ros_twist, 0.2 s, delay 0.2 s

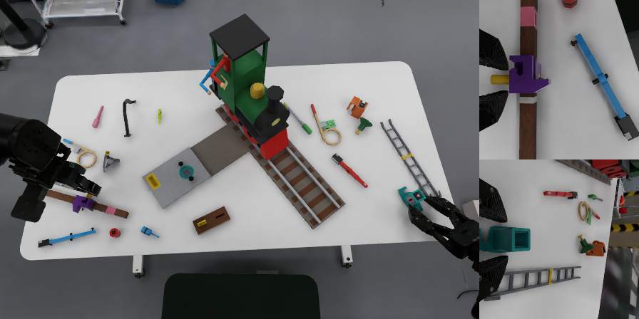R 380 -484 26, 77 40 -50, 46 -89 0, 45. L 417 421 21, 0 0 -100, 26 96 0, 29. Camera 161 -12 856, 39 1 -92, 0 -100 -1

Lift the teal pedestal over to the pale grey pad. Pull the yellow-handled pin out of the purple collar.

right_twist: {linear: {x: 0.000, y: -0.001, z: -0.002}, angular: {x: 0.00, y: -0.01, z: 0.01}}
right_gripper: {position: 0.000}
left_twist: {linear: {x: 0.007, y: -0.003, z: 0.001}, angular: {x: -0.03, y: -0.04, z: 0.00}}
left_gripper: {position: 0.000}
